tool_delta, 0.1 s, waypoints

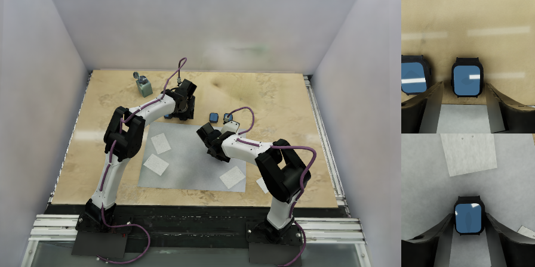R 104 943 457, 24 82 52, 90 0 -43, 44. L -67 945 646, 2 85 52, 100 3 -8, 56. Camera 966, 2 86 50, 100 -2 0

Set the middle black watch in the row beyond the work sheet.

R501501499501500501492 L537497451497507498501
